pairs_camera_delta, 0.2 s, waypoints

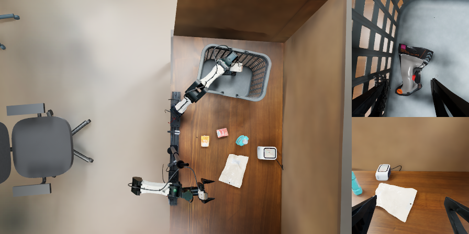R 235 472 1825, 100 -4 9, 4 100 1, 104. L 362 -331 1916, 39 -4 92, -6 100 7, 66. Camera 2009, 3 -2 -100

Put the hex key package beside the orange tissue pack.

R: position x=+0 y=+0 z=+0 | L: position x=-4 y=+4 z=+27 rotation rx=-0.8 ry=-0.7 rz=+1.0 grip=-1
